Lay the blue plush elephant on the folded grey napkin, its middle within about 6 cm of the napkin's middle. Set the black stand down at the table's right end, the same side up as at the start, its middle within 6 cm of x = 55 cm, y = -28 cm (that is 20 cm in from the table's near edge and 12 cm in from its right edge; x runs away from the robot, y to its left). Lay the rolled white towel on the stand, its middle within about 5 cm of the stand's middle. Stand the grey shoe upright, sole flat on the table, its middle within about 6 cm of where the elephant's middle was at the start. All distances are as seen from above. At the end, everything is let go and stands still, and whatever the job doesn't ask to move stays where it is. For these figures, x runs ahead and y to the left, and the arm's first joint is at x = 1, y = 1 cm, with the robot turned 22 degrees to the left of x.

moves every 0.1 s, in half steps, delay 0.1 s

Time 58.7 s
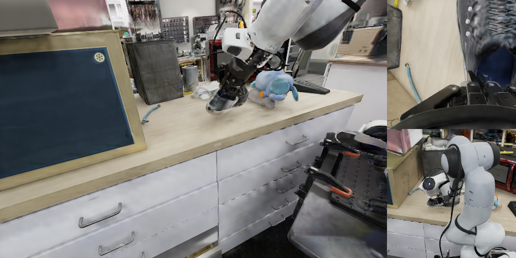C529 R519543389463572559551568448006e621424322

R506474516506506492495
R512482511507504493495
R513484509507504493495
R513484509506502495495
R513484509506502495495
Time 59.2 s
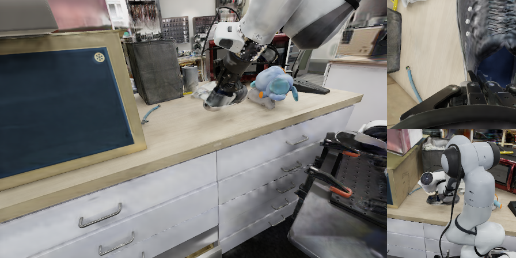C529 R517541391466574558551566445006e621424322

R512484508508502496495
R511488505505502496495
R511492502
R508498498
R507502500
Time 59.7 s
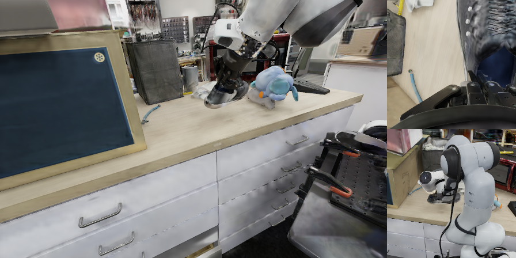C529 R518538392468573560552567446006e621424320

R504504498
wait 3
R496500499
R496500499
R496500499
R496500499
R496500499
R496500499
R477502516496504495495
R460504530491508489495
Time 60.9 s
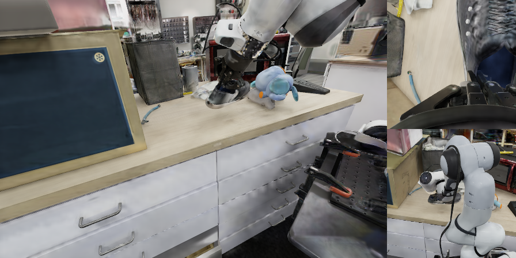C529 R519539392469573561552566446006e621424320

R439506550486510481495
R422516560483512476495
R415524560478510475495
R410532564477510474495
R407536564475512473495
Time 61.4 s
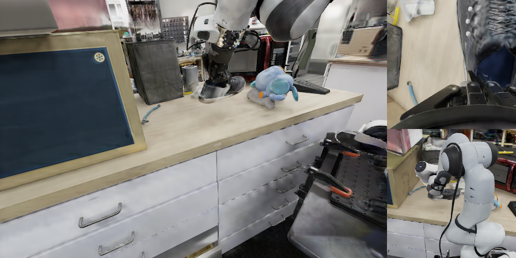C529 R511536400482580557553557437006e616426328

R408536566478512472495
R406538566476514471495
R406540566476514471495
R412540563476514471495
R414556565477512474495
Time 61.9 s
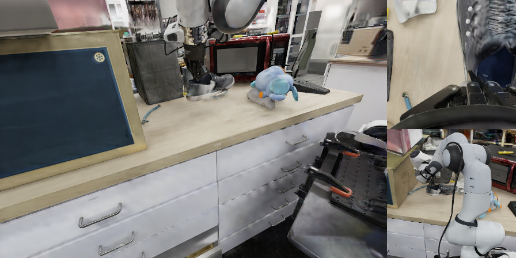C529 R498537411501588548555540426006e603435345

R418570565478514475495
R434568554483510479495
R453590540489508485495
R469606527492504490495
R485588519497502493495
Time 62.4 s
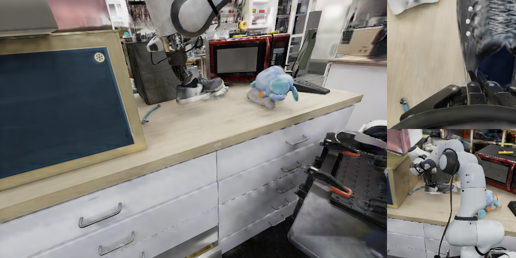C529 R487544419512592538553526420006e589450357

R493580514500502493495
R494570515503500495495
R494562515505500496495
R494560515507500497495
R495548518507500497495
